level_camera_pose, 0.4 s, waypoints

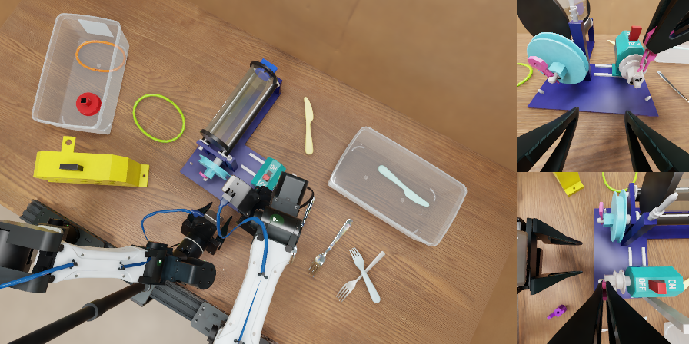R -27 814 54, -37 89 27, 57 -1 82, 5. L -100 879 33, 49 48 73, 83 0 -56, 59. Camera 959, 0 99 16, 100 0 0
R493703263463589527557499582005 L475720258549548573583500444059

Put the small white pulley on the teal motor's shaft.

R492705263462589526557501582000 L475720258549548573583500444060
